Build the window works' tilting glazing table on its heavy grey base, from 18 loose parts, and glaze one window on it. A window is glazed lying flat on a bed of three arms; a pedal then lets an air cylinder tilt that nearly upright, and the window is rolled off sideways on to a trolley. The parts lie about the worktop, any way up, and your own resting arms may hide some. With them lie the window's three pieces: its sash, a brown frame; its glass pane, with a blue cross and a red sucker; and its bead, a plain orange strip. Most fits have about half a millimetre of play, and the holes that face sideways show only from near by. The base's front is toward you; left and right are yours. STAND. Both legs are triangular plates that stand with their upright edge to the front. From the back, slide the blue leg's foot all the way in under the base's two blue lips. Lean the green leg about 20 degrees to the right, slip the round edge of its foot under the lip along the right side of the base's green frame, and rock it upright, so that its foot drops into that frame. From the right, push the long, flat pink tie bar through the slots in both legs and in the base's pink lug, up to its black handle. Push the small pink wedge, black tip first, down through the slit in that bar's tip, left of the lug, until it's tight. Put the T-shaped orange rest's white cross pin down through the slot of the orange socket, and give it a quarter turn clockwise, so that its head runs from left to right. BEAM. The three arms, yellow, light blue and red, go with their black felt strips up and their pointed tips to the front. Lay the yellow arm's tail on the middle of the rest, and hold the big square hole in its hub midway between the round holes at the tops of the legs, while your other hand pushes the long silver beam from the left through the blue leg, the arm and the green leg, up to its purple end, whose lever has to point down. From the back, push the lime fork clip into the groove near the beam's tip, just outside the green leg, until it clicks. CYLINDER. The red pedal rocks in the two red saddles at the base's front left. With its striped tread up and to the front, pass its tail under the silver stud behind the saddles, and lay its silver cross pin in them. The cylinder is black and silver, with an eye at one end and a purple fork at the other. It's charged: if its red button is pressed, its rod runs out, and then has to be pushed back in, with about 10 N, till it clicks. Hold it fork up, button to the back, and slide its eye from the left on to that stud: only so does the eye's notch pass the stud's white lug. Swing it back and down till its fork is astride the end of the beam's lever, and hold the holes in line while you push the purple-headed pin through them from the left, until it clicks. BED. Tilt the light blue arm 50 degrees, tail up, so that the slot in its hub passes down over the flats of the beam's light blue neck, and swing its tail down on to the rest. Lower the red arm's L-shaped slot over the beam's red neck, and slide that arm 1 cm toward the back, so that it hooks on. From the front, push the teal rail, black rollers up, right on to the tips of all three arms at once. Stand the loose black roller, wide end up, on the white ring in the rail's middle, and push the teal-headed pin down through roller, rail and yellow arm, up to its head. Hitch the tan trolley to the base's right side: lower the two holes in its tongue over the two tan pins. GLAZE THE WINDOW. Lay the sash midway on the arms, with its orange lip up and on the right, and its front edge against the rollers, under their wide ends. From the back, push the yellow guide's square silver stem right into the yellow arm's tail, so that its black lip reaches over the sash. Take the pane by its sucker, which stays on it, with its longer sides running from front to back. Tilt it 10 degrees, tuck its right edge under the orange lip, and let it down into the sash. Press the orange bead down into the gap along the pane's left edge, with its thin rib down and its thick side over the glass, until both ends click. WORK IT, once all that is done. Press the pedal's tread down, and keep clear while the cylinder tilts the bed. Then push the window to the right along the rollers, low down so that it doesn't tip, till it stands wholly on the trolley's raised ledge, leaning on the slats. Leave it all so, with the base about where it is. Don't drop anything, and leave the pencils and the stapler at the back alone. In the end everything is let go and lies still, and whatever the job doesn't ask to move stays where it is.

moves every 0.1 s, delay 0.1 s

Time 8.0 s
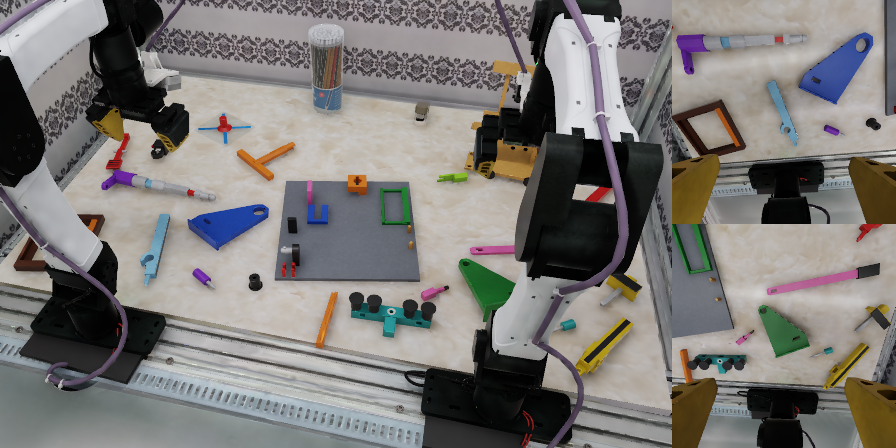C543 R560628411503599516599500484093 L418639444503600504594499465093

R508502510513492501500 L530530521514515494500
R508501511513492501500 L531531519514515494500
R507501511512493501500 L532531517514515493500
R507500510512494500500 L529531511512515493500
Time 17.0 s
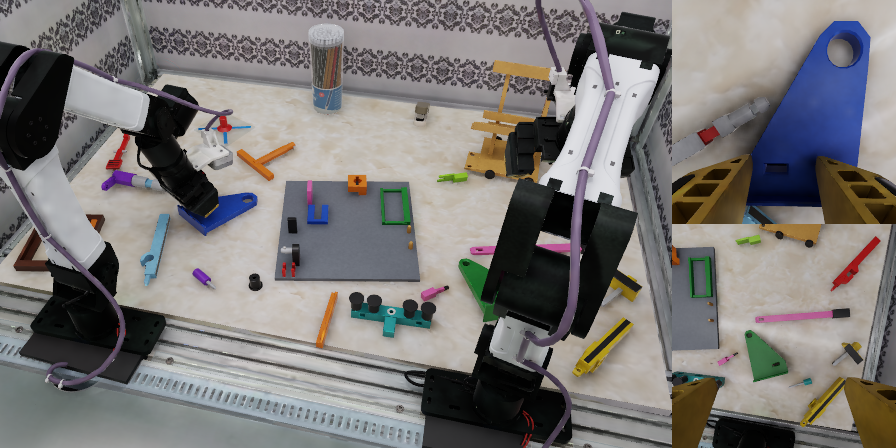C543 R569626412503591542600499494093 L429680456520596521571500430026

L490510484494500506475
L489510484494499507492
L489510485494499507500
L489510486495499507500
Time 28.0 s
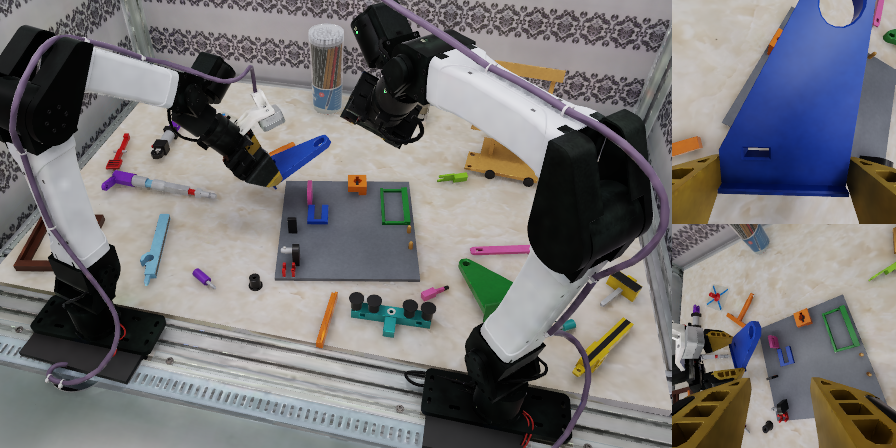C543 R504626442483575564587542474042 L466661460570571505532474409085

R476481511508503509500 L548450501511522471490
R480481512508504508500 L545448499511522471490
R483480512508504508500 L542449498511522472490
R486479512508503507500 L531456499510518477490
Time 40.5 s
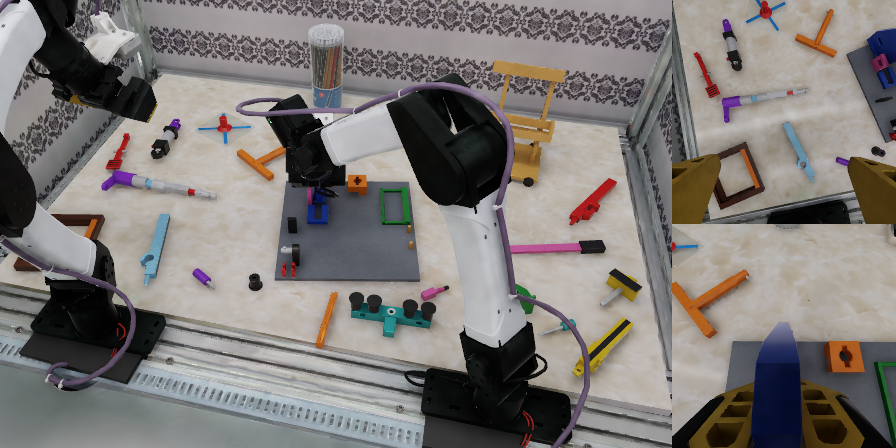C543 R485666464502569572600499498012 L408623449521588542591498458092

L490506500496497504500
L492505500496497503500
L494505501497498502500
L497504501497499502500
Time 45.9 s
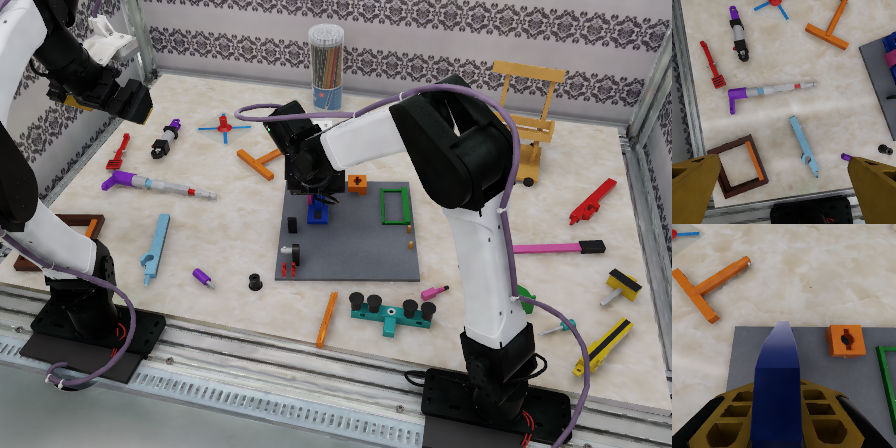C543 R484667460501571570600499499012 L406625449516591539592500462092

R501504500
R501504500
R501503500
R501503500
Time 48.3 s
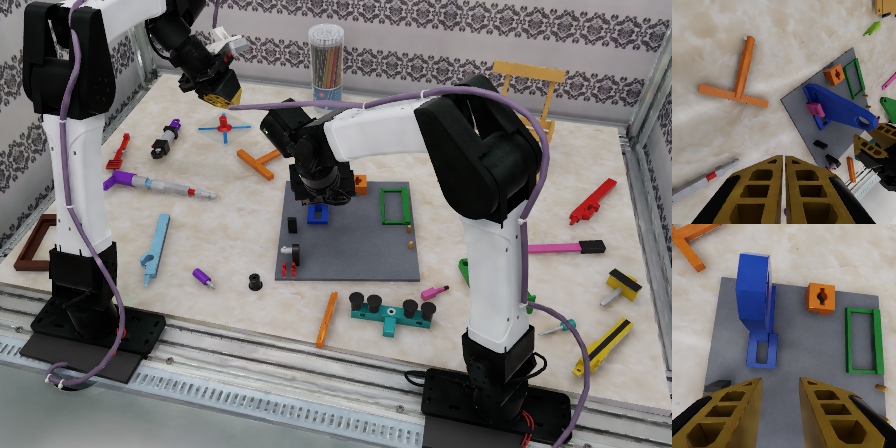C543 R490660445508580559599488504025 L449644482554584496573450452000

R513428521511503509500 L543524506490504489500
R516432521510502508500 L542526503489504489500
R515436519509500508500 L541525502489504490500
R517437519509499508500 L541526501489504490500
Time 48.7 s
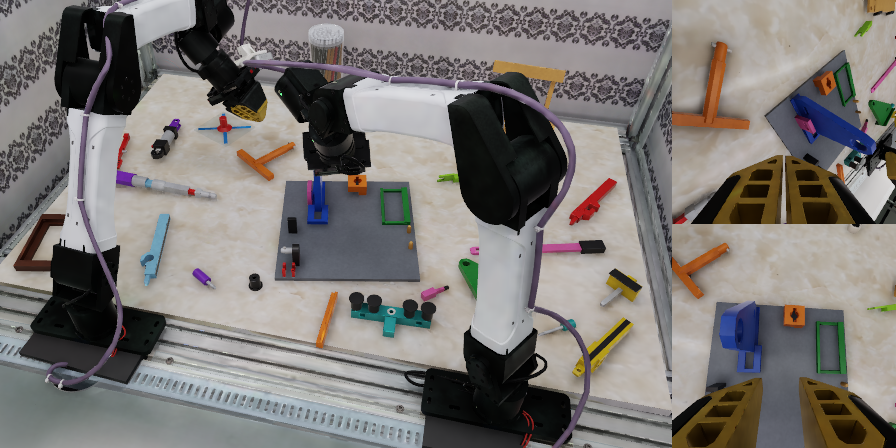C543 R497647448510580559599488500025 L460653485559580486568442455000

R518437518509499508500 L540528498489504491500
R518437518510499508500 L538527496489504491500
R520438517510499508500 L534526495489504492500
R522439516510498508500 L531524494489503492500
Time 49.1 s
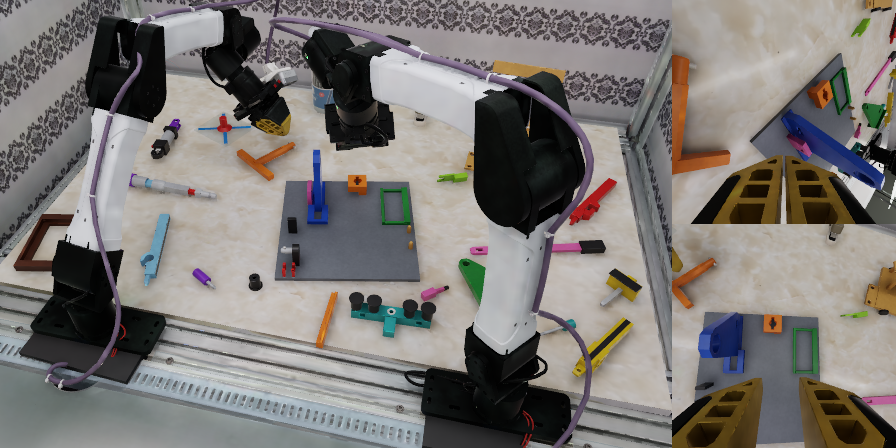C543 R506637450510581557599488499025 L471662485561575477563435457000

R523440515511498508500 L528523493490503493500
R525440513512498508500 L525521491491502493500
R525440511512498507500 L523519491491502494500
R525441511512498507500 L522517492492502494500
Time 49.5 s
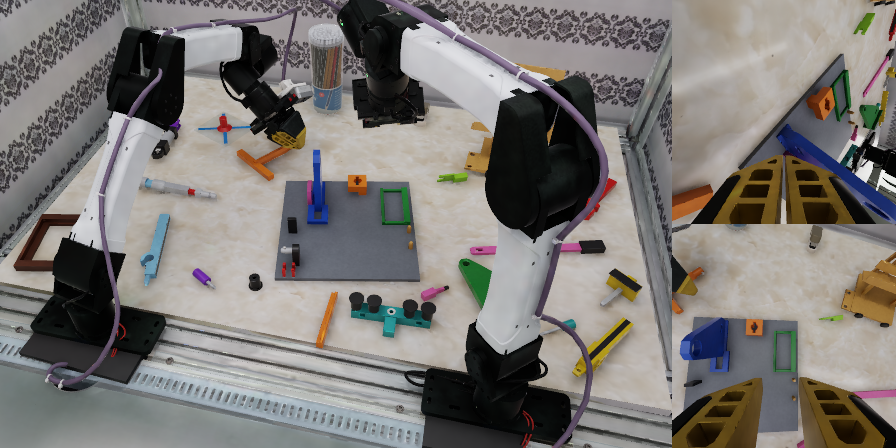C543 R515629451510582556599488499025 L476668485563572471561431460000

R527442510513498506500 L520516493492502494500
R528444507513498506500 L517515491492502495500
R528445506513498505500 L516514491493502495500
R529444504514497505500 L515512491493502495500
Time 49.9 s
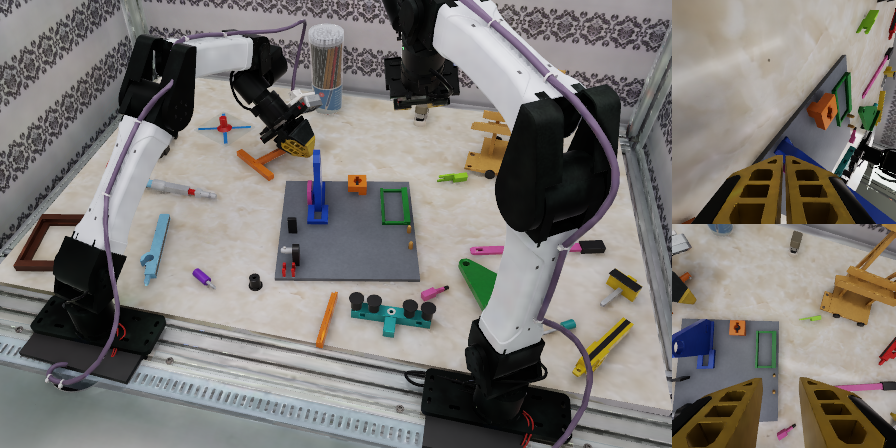C543 R528620450511583554599488498025 L480673484563570467559429462000

R529444503515497505500 L514511491493502495500
R529446501515497504500 L513511491493501495500
R529446499515497503500 L512510491493501496500
R529448497515497502500 L511510491494501496500
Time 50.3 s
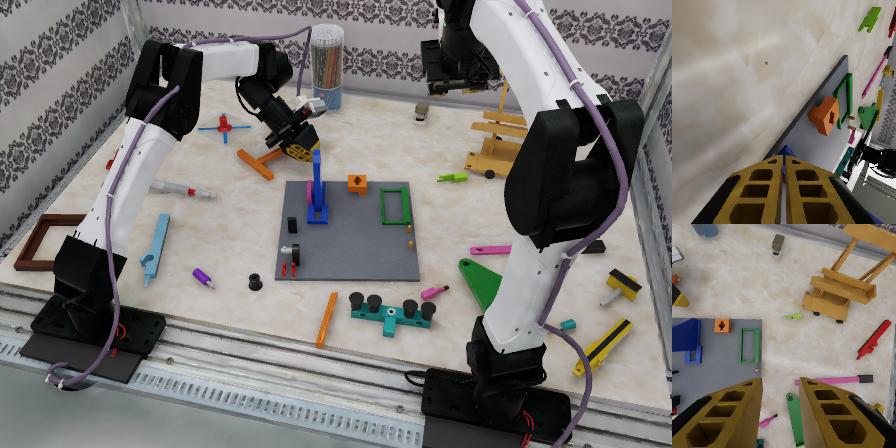C543 R540612447511583554599489498025 L483675483564568465558427464000

R529450495515497502500 L511510491494501496500
R529451492515496501500 L509509491494501496500
R529452490515496501500 L508508492494501496500
R528454490515496500500 L507507492495501497500
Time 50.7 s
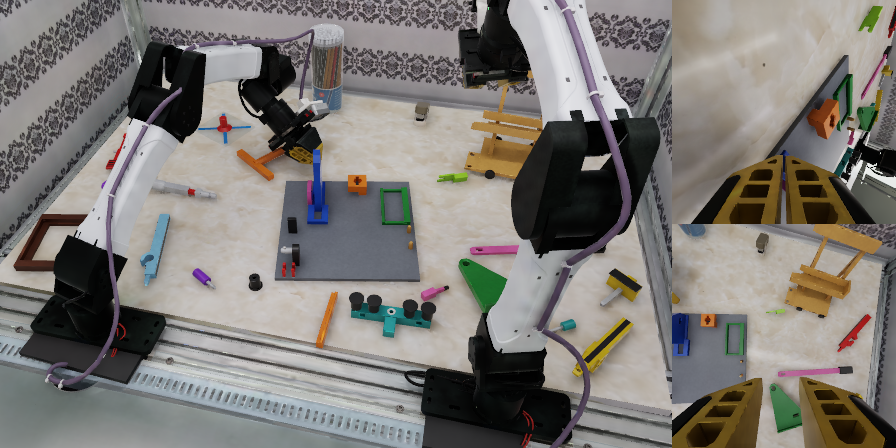C543 R552606441511584553599489497025 L484676483564568464557426464000

R528457487515496499500 L507506493495501497500
R527460485515495499500 L507505493495501497500
R525461485515495498500 L506505493495501497500
R524468483515496498500 L505505493496501498500
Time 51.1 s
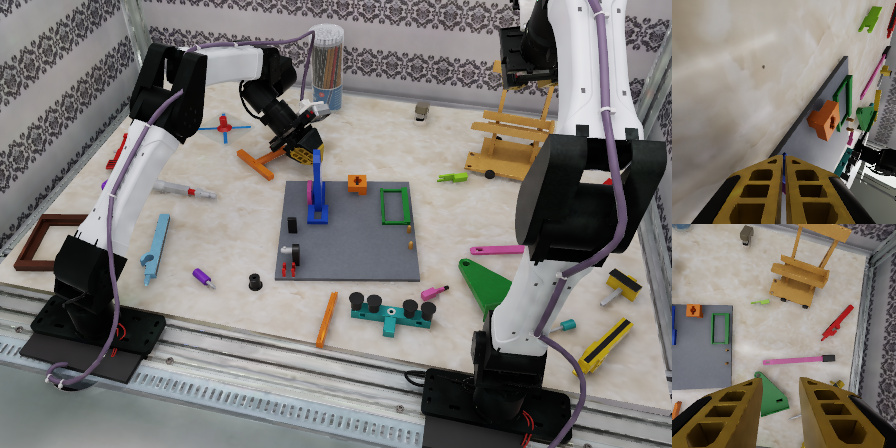C543 R563603432512585552599489496025 L485677483565566463556425465000

R522475482514496498500 L503503494497501498500
R520481482512497498500 L501500496
R514495484509498499500 L499500498
R509506488506498500500 L498501498
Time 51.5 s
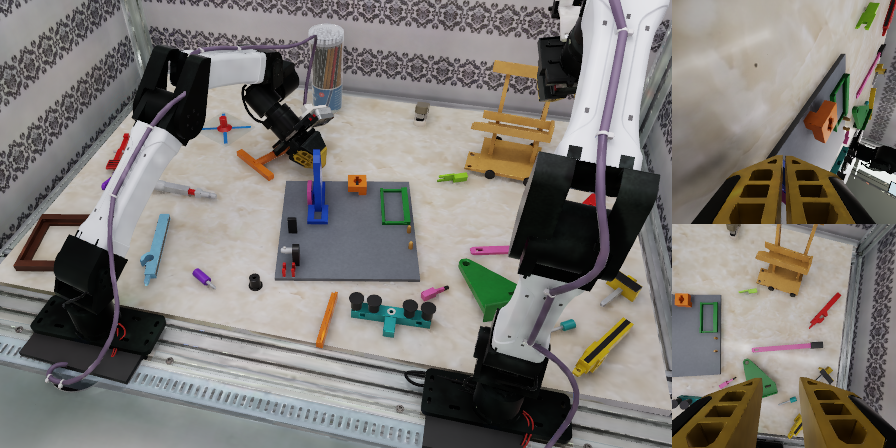C543 R570603422512585551599489494025 L486677481566564461555423466000

R507513490505498501500 L498502498
R504514494505498501500 L498502498
R502515497506499501500 L498502499
R501507504508498500500 L498502499
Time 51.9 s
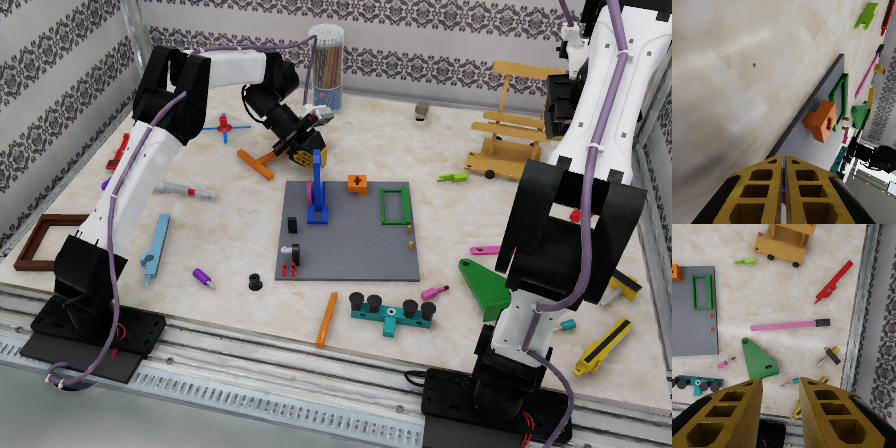C543 R571615413507591541600495494025 L486677481566564461555423467000

R502504508510499499500 L498501499
R502502511511499498500 L498501499
R503499513512499497500 L498501499
R504495516513499497500
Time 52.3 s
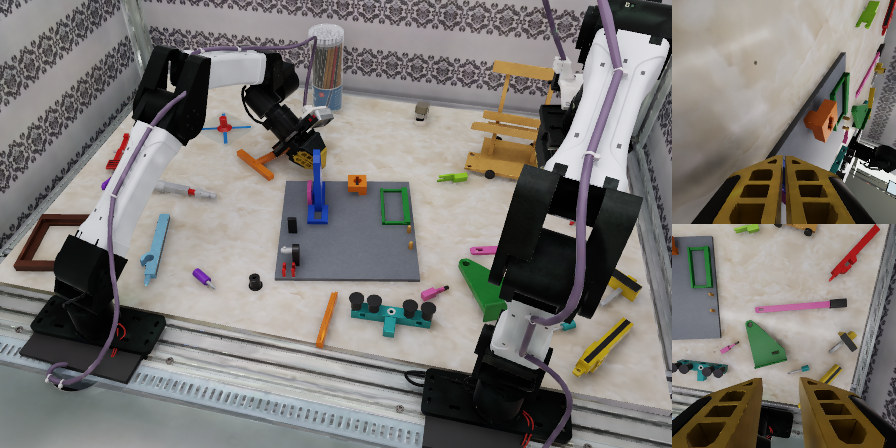C543 R568623408503594534600499494025 L486678481566564461555423467000

R505493519514499496500
R505493520514499496500
R506492521515499496500
R507490522515500495500
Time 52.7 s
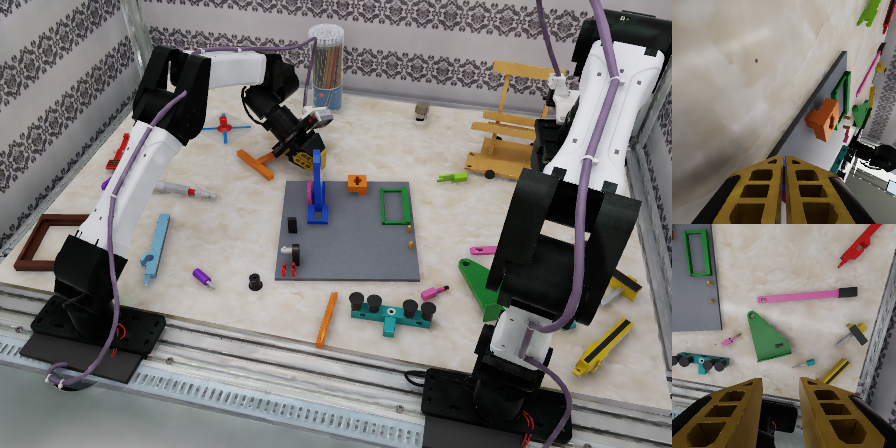C543 R567626406501595530600501494025 L486678481566564461555423467000

R508490522515500495500
R508488523516500495500
R508489523516500495500
R508490522515500495500
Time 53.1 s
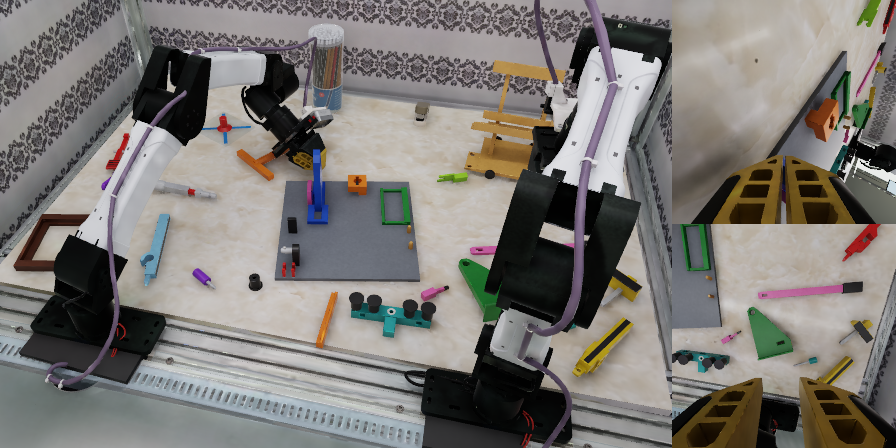C543 R567628405500596529600502494025 L486678481566564461555423467000

R508488523516500495500
R509486524516500495500
R509484525516500495500
R509484525517500495500
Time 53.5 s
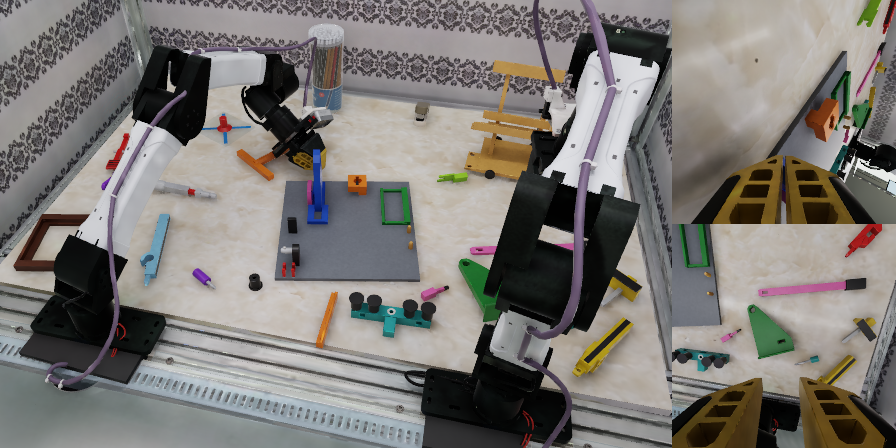C543 R567629405500596528600502494025 L486678481566564461555423467000

R509484525517500495500
R509484525516500495500
R508485524515500495500
R508488521512500495500
R508490518510500496500
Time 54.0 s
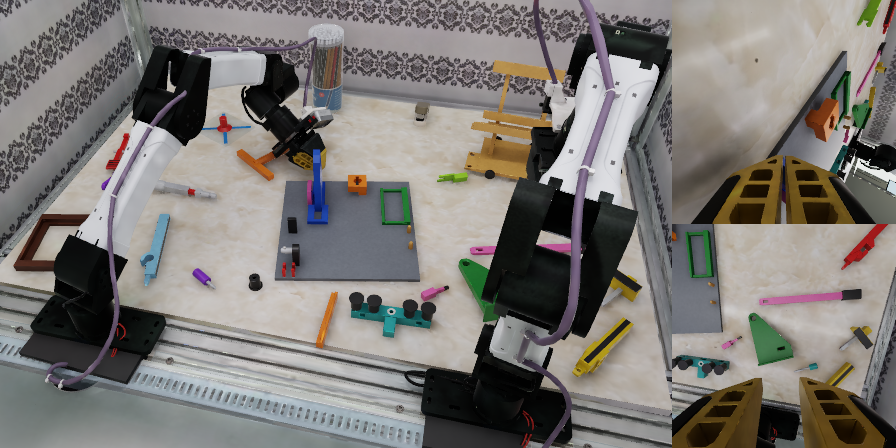C543 R567627408501593535600501495025 L486678481566564461555423467000

R507492514508500497500
R506494511506500498500
R504496507503500498500
R503498503
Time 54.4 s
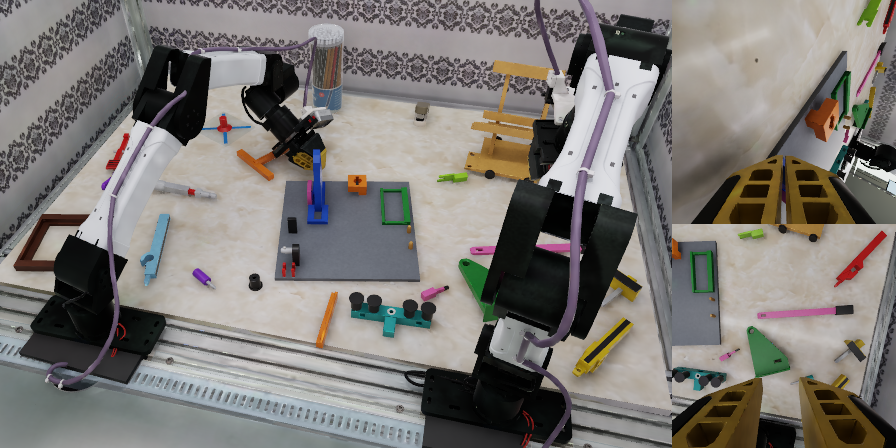C543 R568626411503591541600499496025 L486678481566564461555423467000

R502499501
hold
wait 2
L500499496
L499499491
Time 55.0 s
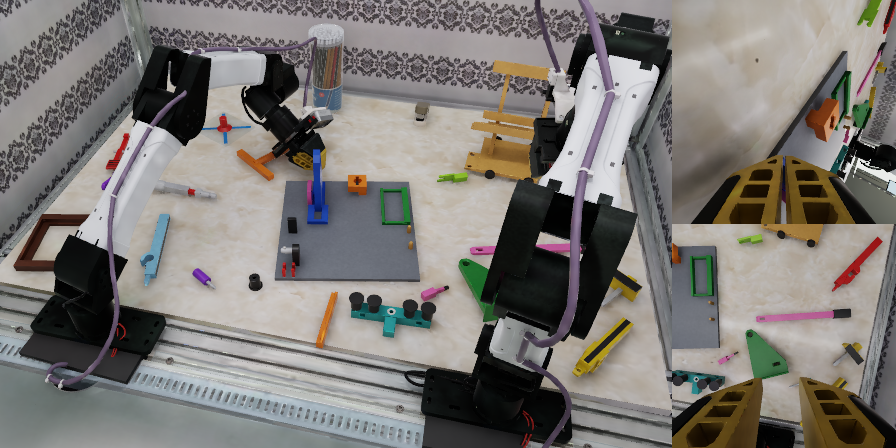C543 R568626411503591542600499496025 L485679480566564460555423467000

L500497489
L505489493505499497500
L507487492506499497500
L509488490505499497500
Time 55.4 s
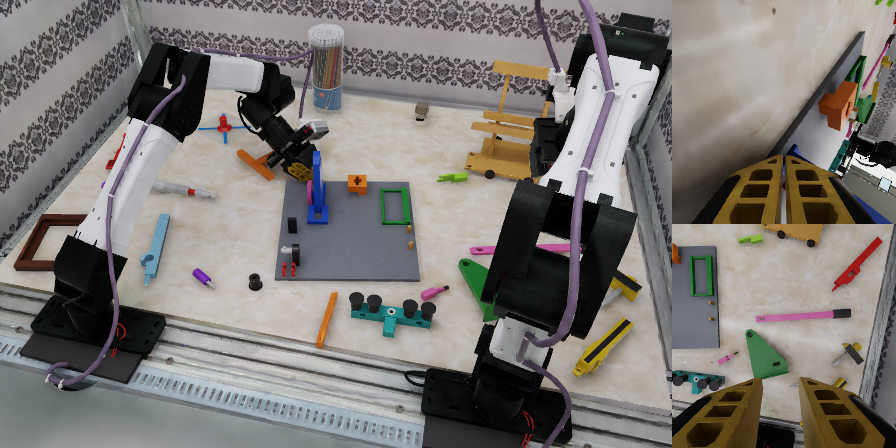C543 R568626411503591542600499496025 L483681474564564458557423471000

L510489491505500498500
L510489492504500498500
L510490491503500498500
L511490492503501497500
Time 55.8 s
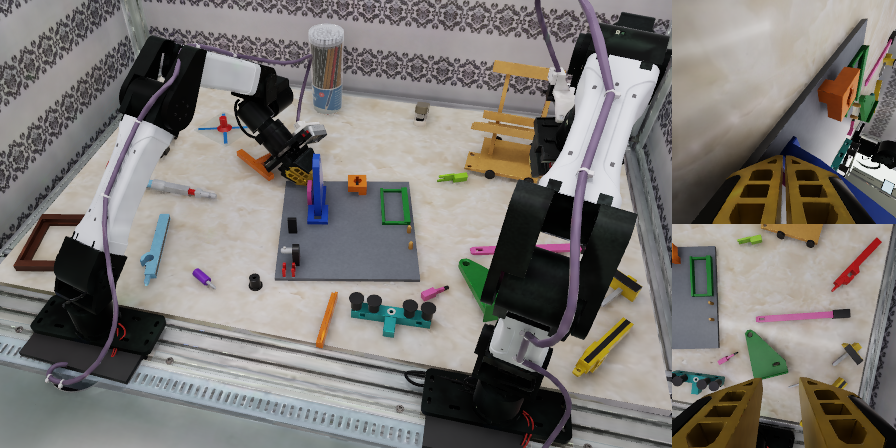C543 R568625411503591542600498495025 L482681472564565459558424470000

L512490491502501498500
L513491490501502498500
L512490493502501497500
L512489496502501496500
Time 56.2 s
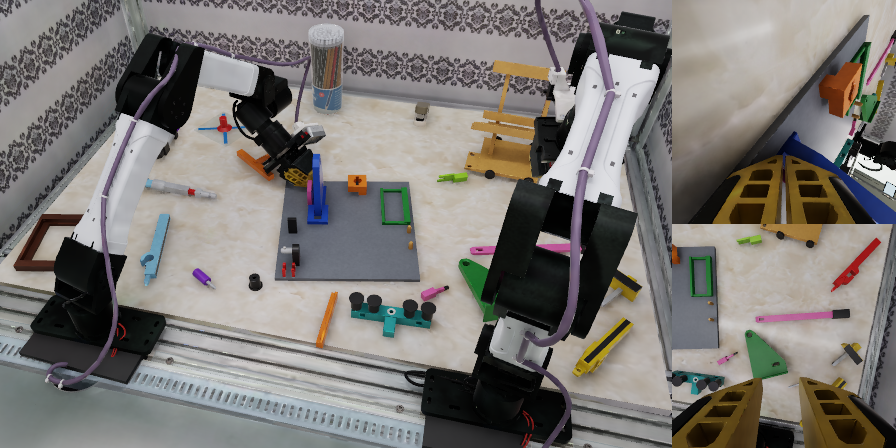C543 R569625412503591542600498495025 L481681471564565460558425470000

L512489497502501496500
L513489498502501496500
L513489498502501496500
L513489498502501496500
L513489498502501496500
L513489497502501496500
L512489498502501496500
